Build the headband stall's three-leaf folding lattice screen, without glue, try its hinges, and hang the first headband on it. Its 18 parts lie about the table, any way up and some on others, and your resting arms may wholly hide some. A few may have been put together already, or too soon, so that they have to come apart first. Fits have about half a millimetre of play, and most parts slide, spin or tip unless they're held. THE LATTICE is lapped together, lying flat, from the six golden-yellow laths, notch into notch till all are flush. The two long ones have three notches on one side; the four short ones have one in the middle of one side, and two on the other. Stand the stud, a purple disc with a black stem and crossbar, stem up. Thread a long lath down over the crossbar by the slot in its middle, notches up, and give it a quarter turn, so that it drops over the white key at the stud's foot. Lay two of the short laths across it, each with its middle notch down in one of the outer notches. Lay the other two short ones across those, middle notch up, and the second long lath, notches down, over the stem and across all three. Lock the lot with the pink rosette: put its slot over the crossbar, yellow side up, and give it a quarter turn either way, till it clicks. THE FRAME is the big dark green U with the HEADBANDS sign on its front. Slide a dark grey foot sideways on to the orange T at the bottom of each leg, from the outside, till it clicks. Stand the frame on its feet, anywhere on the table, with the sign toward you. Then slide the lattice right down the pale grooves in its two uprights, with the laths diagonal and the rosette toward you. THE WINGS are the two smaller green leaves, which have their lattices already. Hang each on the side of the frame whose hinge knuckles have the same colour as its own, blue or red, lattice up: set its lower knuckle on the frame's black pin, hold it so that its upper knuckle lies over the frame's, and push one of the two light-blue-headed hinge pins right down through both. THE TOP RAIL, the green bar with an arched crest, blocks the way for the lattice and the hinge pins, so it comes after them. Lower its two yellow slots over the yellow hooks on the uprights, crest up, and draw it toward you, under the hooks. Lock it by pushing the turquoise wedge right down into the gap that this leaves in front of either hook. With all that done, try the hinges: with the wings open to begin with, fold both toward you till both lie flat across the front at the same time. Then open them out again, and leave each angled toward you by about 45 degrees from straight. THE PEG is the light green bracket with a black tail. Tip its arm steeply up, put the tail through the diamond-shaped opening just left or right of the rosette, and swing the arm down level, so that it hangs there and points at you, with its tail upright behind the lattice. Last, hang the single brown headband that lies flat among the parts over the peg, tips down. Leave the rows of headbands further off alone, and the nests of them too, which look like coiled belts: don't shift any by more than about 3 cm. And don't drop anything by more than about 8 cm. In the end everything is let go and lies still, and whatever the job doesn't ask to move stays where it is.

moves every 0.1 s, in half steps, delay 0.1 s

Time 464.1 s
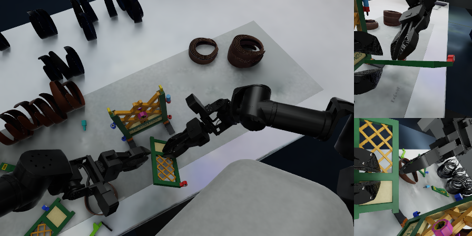C568 R487687291421546460484548586016e612627287 L476682290571560537461577449025e405573225

L509508505
L507506505
L508506507
L509506505
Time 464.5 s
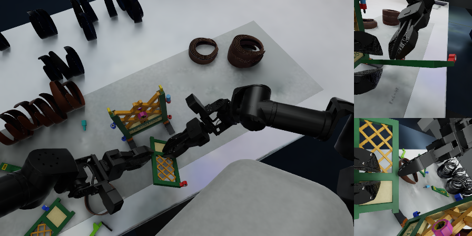C568 R487687291421546460484548586016e612627287 L478684290571560536461577449025e406574227

L507506505
L507506505
L509506505
L507504505502500501500
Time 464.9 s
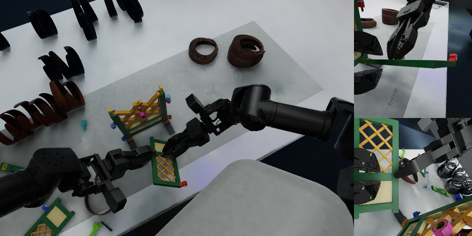C568 R487687291421546460484548586016e612627287 L479685291571560536461577449025e406575228

L503502503502500501475
L502500501502500501475
L503500499500502500484
L503498499501500498491
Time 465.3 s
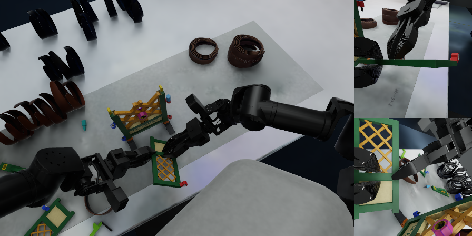C568 R487687291421546460484548586016e612627287 L479686292570561537460577450010e407576229

L502498501501500498491e496506494
L502498501500500500491
hold
hold
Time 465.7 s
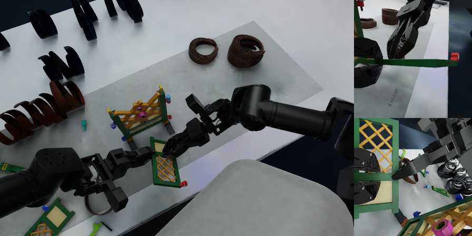C568 R487687291421546460485548586016e612627287 L480686292570561537460577450010e406576228

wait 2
R500500500500500500514
R500500500500500500513
R500500500500500500511
R502502501500500500505
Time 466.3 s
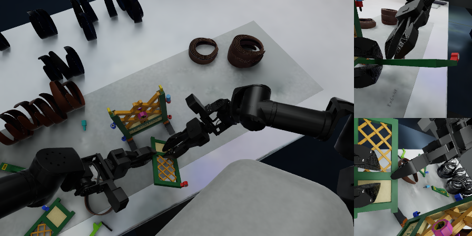C568 R487687291421546460484548586025e612627287 L480686292571561537460577450010e406576228

hold
hold
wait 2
R508498503
R512494507
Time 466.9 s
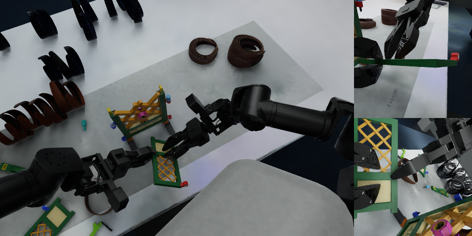C568 R487687291421546460484548586028e612627287 L480685292571560537460577450010e406576228

R514492507
R512490509
R512490507
R511490506
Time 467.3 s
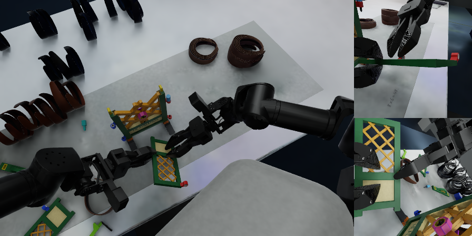C568 R490686292421546460484548586028e614626287 L480685292571560537460577450010e406576228

R507492505
R507492505
R507492505
R507492505
